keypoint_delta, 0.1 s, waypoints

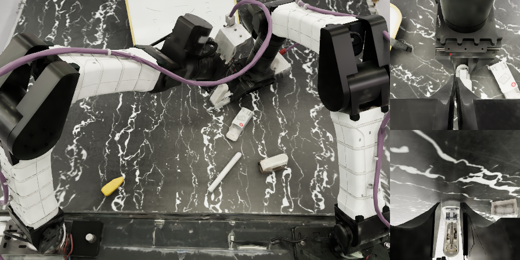R 107 696 482, -22 97 -12, 49 0 -87, 26. L 75 621 477, 70 57 43, 50 3 -86, 0. Camera 707, 1 88 47, 100 -1 0

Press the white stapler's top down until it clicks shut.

R500500500514500476488499522 L508518498498506492498508492
